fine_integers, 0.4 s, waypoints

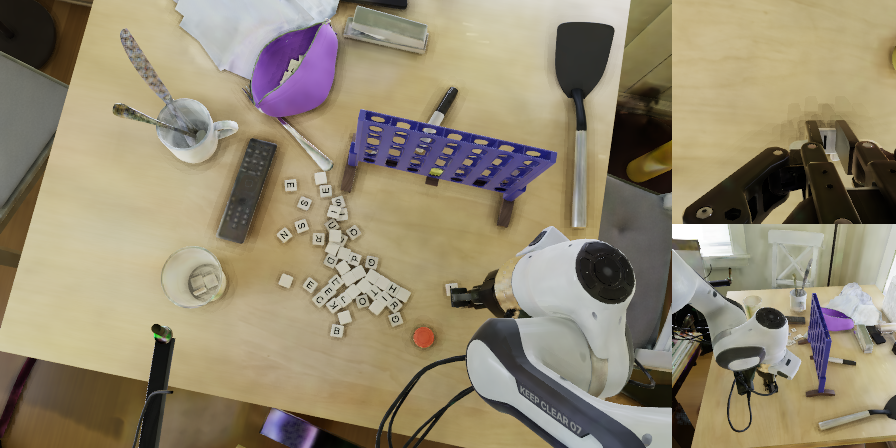R 429 57 26, -11 18 -98, -43 88 21, 17. Camera 297 236 1051, 16 6 -99, 39 -92 1
42885,5670,2584,6976,-29794,-3151,1708

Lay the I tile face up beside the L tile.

44187,6161,1760,7079,-29901,-3168,10
